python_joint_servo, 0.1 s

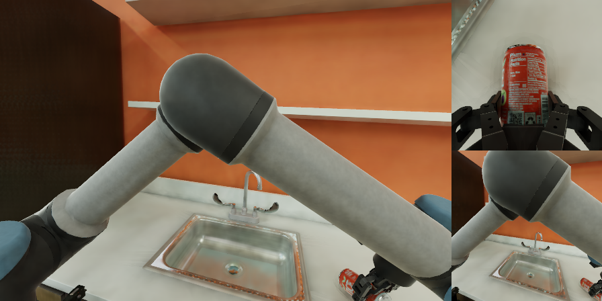R joints -256 -42 73 -114 -73 -109, 380 -649 36, 26 18 -95, 54 -84 -1, 54. Camera -131 -408 459, 95 28 -17, 29 -95 5
arm.servo_j([-4.463, -0.737, 1.273, -1.990, -1.266, -1.911])
arm.gripper.move(0.054)

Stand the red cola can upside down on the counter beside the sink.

arm.servo_j([-4.403, -0.778, 1.294, -2.051, -1.442, -1.837])
arm.gripper.move(0.014)
